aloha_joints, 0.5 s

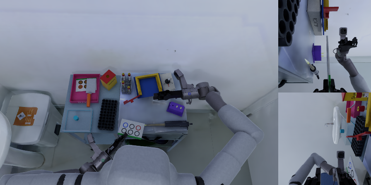R joints 79 47 -110 -67 121 56 64, 429 -82 177, -13 99 0, -1 0 -100, 29. L joints 2 70 77 -126 -123 -30 -38, 245 72 75, 74 -67 -1, 3 1 100, 3. Camera 30 -1 1134, 40 1 -92, 2 -100 0
[0.041, 1.216, 1.350, -2.202, -2.150, -0.521, -0.658, 0.04, 1.378, 0.817, -1.915, -1.167, 2.120, 0.981, 1.121, 0.41]

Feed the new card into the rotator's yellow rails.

[-0.275, 1.340, 1.171, -2.145, -2.270, 0.132, -0.547, 0.00, 1.380, 0.816, -1.918, -1.167, 2.122, 0.979, 1.123, 0.40]
